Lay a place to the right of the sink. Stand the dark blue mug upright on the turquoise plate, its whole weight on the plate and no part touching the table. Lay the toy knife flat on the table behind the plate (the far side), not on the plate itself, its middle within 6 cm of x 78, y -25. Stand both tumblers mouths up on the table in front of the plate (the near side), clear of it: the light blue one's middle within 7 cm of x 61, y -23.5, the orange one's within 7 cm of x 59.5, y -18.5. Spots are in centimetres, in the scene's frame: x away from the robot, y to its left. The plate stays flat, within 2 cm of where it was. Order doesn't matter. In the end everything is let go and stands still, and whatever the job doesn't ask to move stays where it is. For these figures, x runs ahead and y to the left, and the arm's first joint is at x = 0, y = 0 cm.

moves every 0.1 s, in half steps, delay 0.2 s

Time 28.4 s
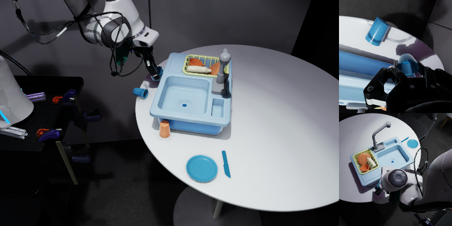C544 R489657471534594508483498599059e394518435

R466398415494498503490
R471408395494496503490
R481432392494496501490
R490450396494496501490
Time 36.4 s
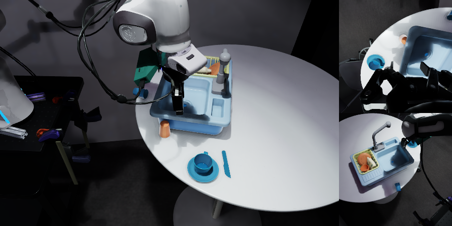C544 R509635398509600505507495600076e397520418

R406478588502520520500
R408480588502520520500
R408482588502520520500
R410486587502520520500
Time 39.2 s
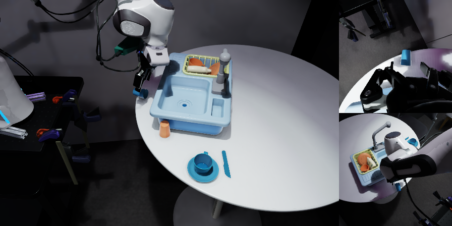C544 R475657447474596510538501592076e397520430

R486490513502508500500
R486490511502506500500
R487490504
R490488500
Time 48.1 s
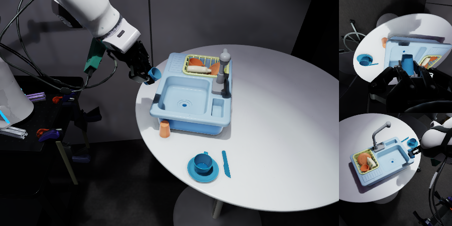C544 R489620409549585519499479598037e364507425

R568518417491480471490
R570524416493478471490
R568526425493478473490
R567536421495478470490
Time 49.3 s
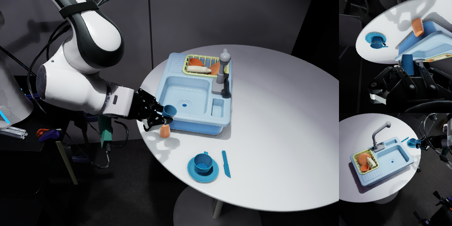C544 R503635380576557531470488595037e390517414

R543592466497482470490
R542594472497482470490
R539582479497484474490
R540578487496486480490
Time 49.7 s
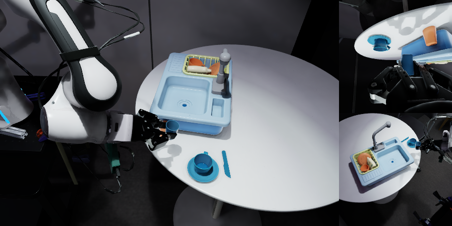C544 R505646376581546536462494592037e400525408

R541568493497490484490
R540558499498492486490
R535544500498492488490
R531538501500494490490
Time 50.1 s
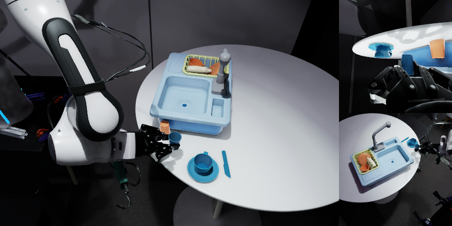C544 R508655375582542539458498591037e407533404

R528534499501494492490
R526532497501496494490
R524532498501496494490
R524530500501496494490e527538491
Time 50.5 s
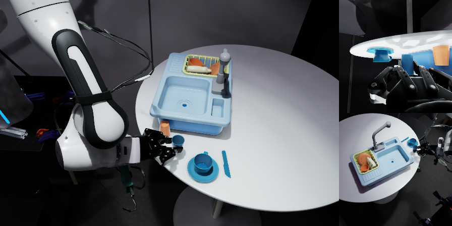C544 R510659376582541540457498590037e411536403

R522532500501496494490e527538493
R520534500499496494490
R516530501499494494490
R514524501499494494490
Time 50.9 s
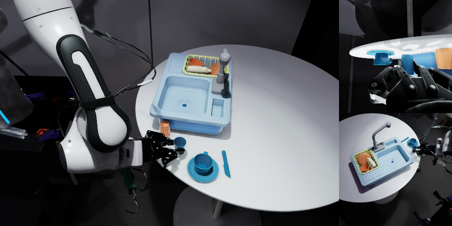C544 R511662376583540539458498591037e412538402

R514518500499494494490
R514516498497494494490
R512514498497496496490
R512516500499496496490
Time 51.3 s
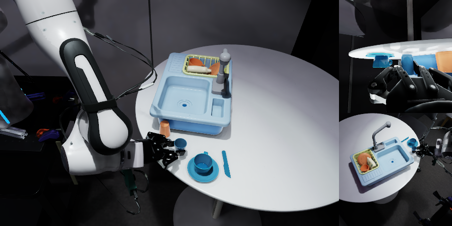C544 R512663376583540540457498590037e413540402

R510516500
R508512501
R504508499
R502504498
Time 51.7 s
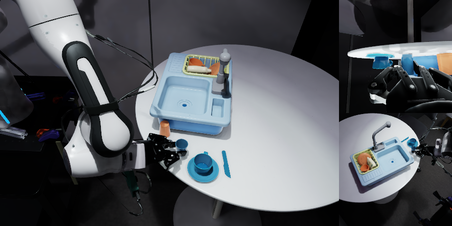C544 R513664377583539541456499590037e414542402

R498502498
R496502499
R496502499
R496502499
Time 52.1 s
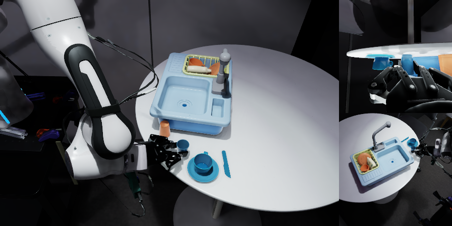C544 R514664376583538541456499590037e415543402

R496502499
R496502499
R496502499
R496502499
R496502499500500500529
R494500499500500500529
R491494497500500500529
R489484498500500500522
R483460495500498500513
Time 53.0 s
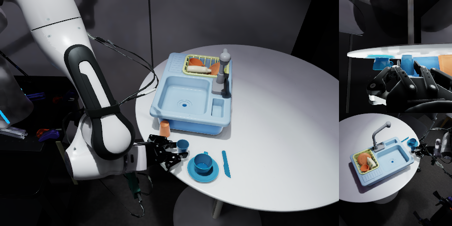C544 R513665376583538541456499590052e415543401

R474436492500498500505
R466420494505500505500
R463406496512502508500
R468412504522504519500
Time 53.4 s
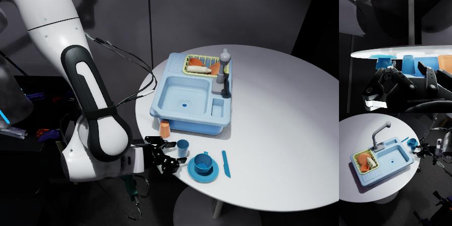C544 R511663373583539540456500590065e413541401

R473426511529508525500
R482440515534510533500
R487452517537512536500
R489458518539512538500
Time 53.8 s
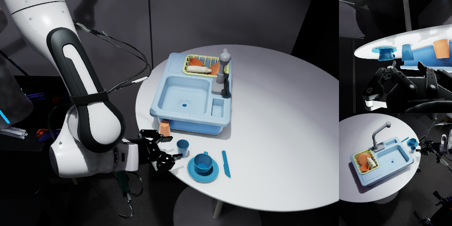C544 R508654371580542542460485590065e409535402

R491460518539512538500
R493460516538512540500
R494460513538512540500
R498460513538514540500
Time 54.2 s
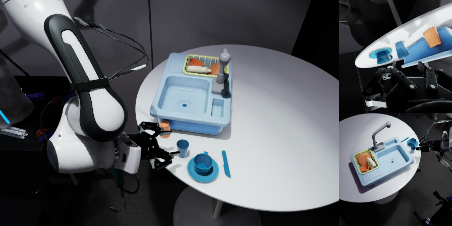C544 R506651373575547547470460587065e406532403

R498460513538514540500
R499462514538512540500
R497462517538512540500
R497462519539512538500
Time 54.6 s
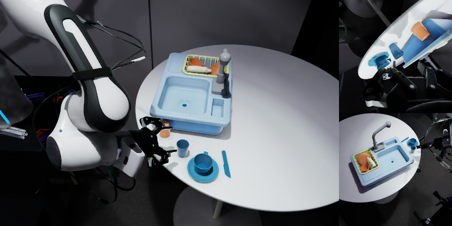C544 R505648374569551551486440579065e405530403

R496460521539512538500
R494460523541510537500
R492462524541510537500
R490464526542510539500
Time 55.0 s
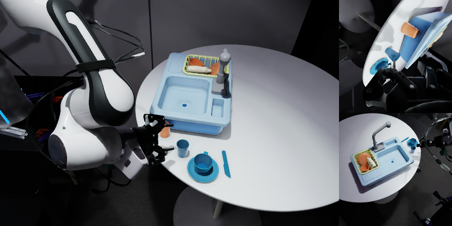C544 R504646375563553556503425567065e405530403

R490466526542510539500
R490470526542510539500
R490472524542510539500
R490476522542510539500
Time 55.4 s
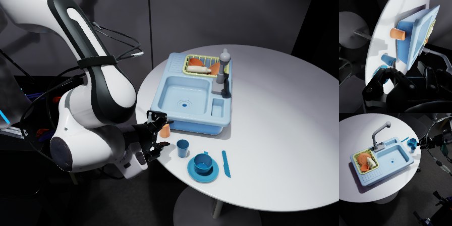C544 R502643378558552563522416550065e404530403

R489480520542510539500
R489484520542510539500
R489486518542510541500
R489486518542510541500
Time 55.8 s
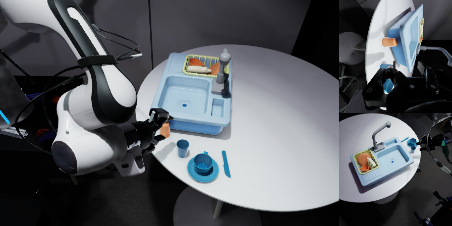C544 R501642381553549569540413531065e405531402

R489486518542508541500
R489488518544508541500
R489488518544508541500
R489490518542508541500
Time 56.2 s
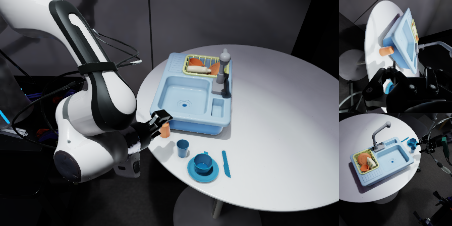C544 R499641383550543575556418510065e406532401

R489492518542508541500
R489490520542508541500
R491490520542508541500
R491490520544510541500
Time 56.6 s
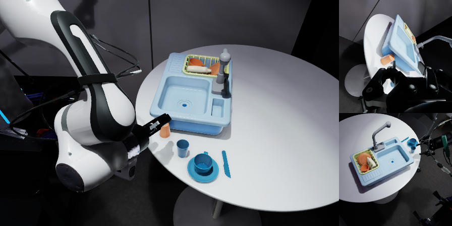C544 R496642386547537580571430491065e407535399

R493492519544510541500
R497492519544510539500
R501492518544512539500
R503494516545512539500
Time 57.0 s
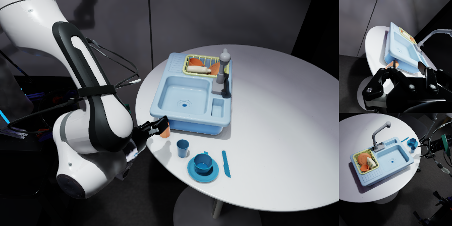C544 R493643388545530584581448475065e409538397

R503496516545512539500
R504498511545512539500
R506498509545512539500
R508504509543512537500
